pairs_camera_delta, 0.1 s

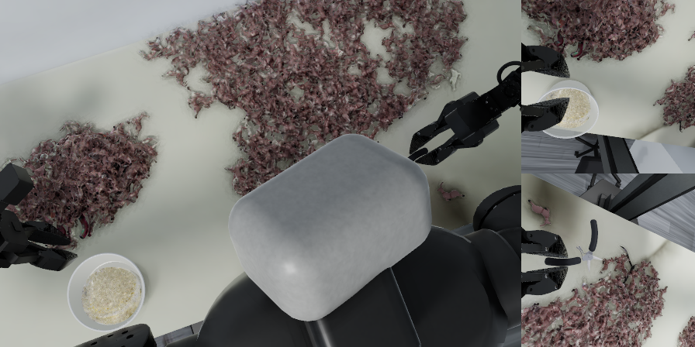R 304 -37 1109, -46 43 78, -54 -83 13, 13. L -346 137 1028, 51 25 83, 54 66 -52, 32. Camera 1162, 0 -18 -98

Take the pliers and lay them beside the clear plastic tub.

R: position x=-39 y=-19 z=-5 rotation rx=+2.9 ry=-0.8 rz=+7.8 grip=-13 | L: position x=+38 y=-24 z=+3 rotation rx=+6.1 ry=-0.8 rz=-4.5 grip=+1
